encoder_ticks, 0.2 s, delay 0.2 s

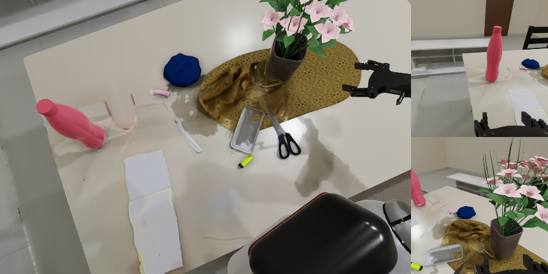R joints -19 101 -23 -100 -91 -106 118, 239 -422 238, 76 30 -58, 39 -92 3, 64. L joints 18 -103 21 99 92 109 -121, 233 411 230, 75 -33 -57, -38 -92 4, 64. Camera 192 62 873, 20 -14 -97, -57 -82 0
1837,3193,1785,911,1015,841,3395,64,2253,879,2287,3178,3089,3289,667,64

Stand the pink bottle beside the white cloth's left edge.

1837,3193,1785,911,1015,841,3395,64,2177,903,2357,3139,3097,3220,650,64
